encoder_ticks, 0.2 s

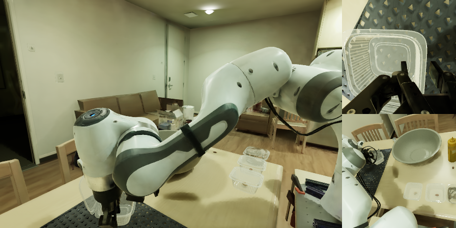R joints 50 60 -12 -61 -5 118 10, 598 480 47, 15 -22 -96, -59 76 -27, 37. Camera 229 747 463, 54 -81 -23, -83 -56 2
2621,2734,1910,1358,1989,3391,2164,37

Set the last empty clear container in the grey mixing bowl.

2618,2735,1912,1340,1988,3420,2153,37
